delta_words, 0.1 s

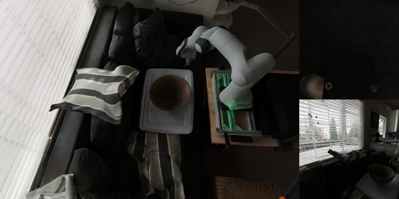R 350 1458 1153, -2 100 4, 14 -4 99, 72. Camera 1547, -1 89 45, 100 1 0

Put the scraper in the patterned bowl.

R left 13 down 11 away 3 tipaway 0 open 6
